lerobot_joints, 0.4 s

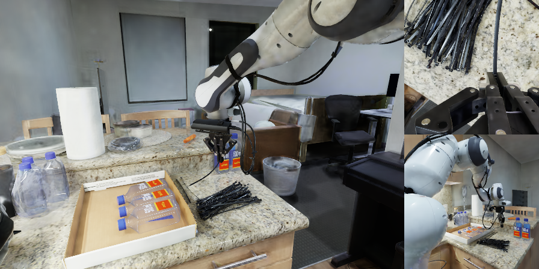R joints 3 33 -1 -91 -5 127 61, 707 11 129, 6 -8 -100, 81 59 0, 6. Camera 10 431 438, 87 -43 -25, -44 -90 -1
{"j1.pos": 3.2, "j2.pos": 32.5, "j3.pos": -1.0, "j4.pos": -91.0, "j5.pos": -5.4, "j6.pos": 126.8, "j7.pos": 61.3, "grip.pos": 7}

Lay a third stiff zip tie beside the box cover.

{"j1.pos": 2.2, "j2.pos": 36.3, "j3.pos": 0.4, "j4.pos": -84.9, "j5.pos": -4.9, "j6.pos": 124.5, "j7.pos": 55.8, "grip.pos": 0}
